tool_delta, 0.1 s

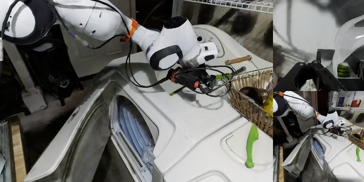R 282 434 586, 50 85 17, -56 16 82, 49. Camera 450, -2 61 80, 100 3 0

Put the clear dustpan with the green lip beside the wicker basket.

R499499498500500500501
